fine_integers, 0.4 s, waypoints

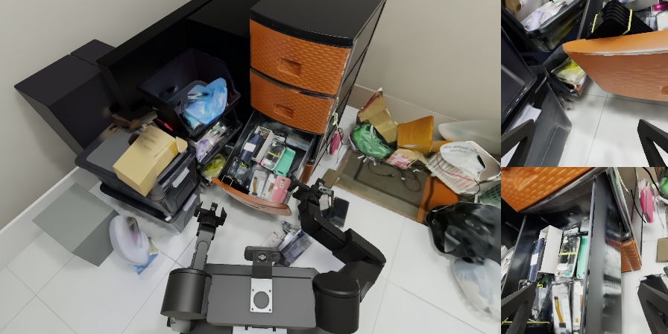R 502 -188 456, 95 2 -31, -14 -87 -48, 100. L 446 231 302, 93 0 -36, -12 -94 -31, 99. Camera -103 17 1449, 57 3 -82, 4 -100 -1
50176,-18750,45636,-22412,5756,-16106,9967,44572,23116,30193,-24135,4125,-16551,9931

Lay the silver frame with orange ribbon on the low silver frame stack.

55944,-5363,41658,-26378,2823,-11863,9934,44572,23116,30193,-24135,4125,-16551,9911
